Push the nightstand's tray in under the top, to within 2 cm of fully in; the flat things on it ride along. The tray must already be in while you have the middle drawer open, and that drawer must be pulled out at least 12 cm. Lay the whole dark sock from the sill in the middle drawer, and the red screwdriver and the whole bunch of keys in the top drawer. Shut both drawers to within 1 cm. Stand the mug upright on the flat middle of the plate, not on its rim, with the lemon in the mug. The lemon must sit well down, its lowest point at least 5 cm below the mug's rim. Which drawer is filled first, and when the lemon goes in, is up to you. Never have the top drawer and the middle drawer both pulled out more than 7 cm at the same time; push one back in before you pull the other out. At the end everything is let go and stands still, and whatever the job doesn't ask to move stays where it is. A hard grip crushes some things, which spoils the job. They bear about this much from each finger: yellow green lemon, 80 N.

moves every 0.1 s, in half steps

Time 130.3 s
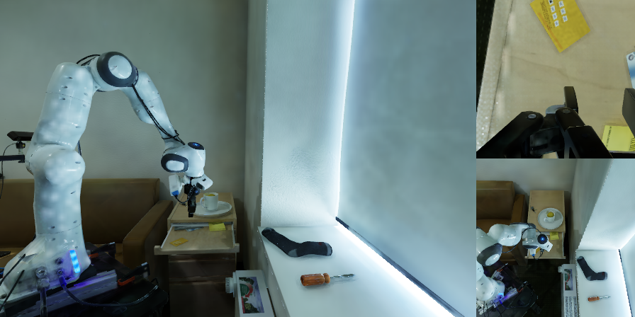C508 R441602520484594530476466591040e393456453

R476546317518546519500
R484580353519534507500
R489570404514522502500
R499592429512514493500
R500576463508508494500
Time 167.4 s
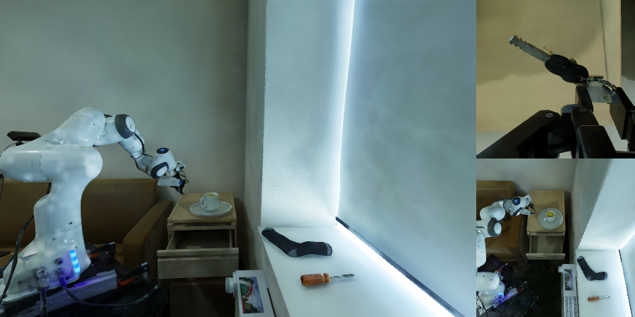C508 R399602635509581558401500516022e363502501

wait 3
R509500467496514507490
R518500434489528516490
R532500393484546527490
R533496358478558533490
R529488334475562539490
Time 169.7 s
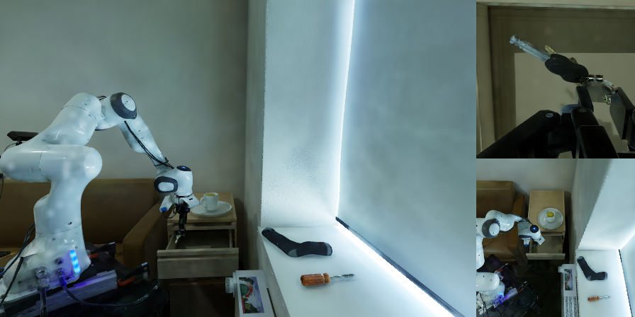C508 R426638546492599514492485599022e370487494

R498662501
R501658511
R504628509
R504600507
R505574504
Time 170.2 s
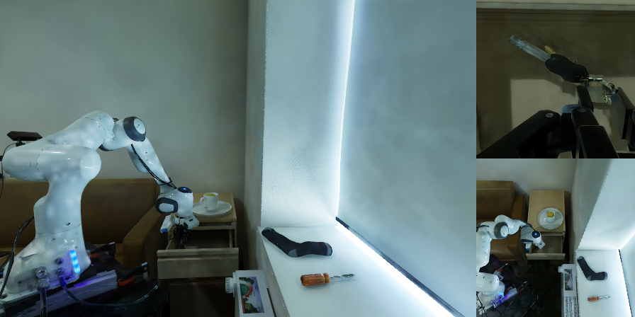C508 R425664546492599512492487599022e375507502

R503556503
R502534501
R502516499
R500500500
R500500500
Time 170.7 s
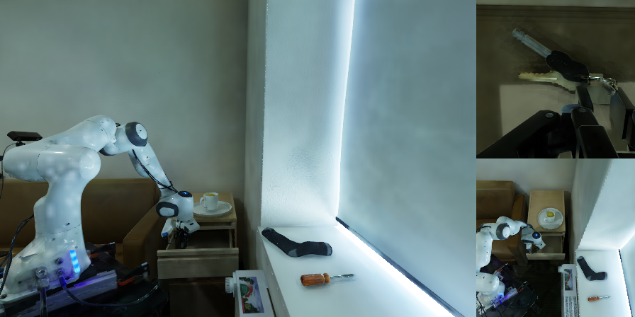C508 R425668548492599513492486599022e375512503

hold
R499500496
R498500491
R499502489
R499500489
R498500491
R498500491
R498498491
R498498491498500499522
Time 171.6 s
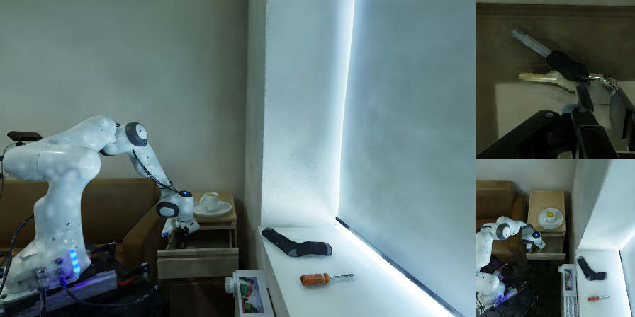C508 R426668549492599514492486599022e375512503

R498498491498500499522
R498498491498500499522
R498498493500500500515
hold
R499494504
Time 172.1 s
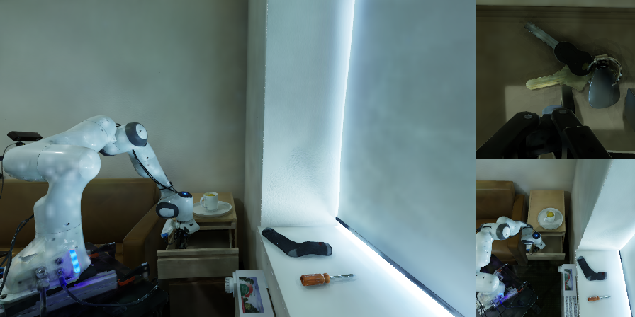C508 R425669547492599513492487599044e375512503

R498494506
R498494506
R498494506
R498494506
R498496506
R499496504
hold
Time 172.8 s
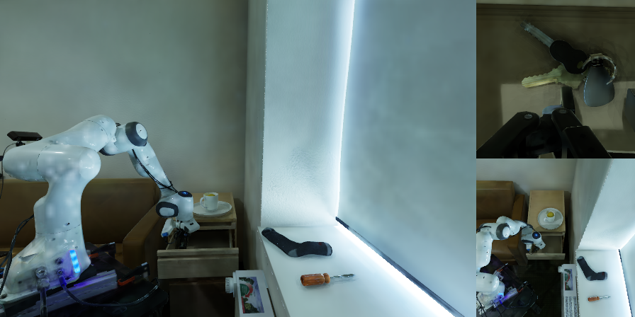C508 R425668548492599513492486599044e375512503

hold
hold
hold
R500468494
R501434490
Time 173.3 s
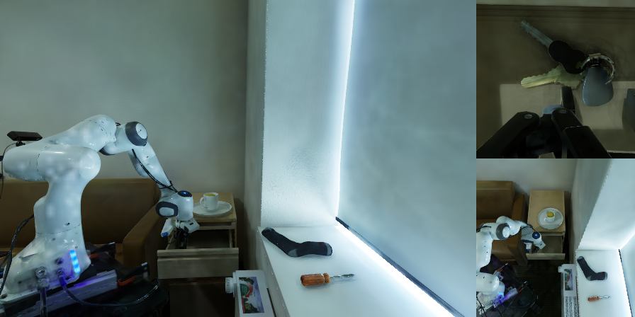C508 R426667548492599514492486599044e375509502

R503378482
R505334474
R518314449496496501500
R524312426493496502500
R547338395489498501500
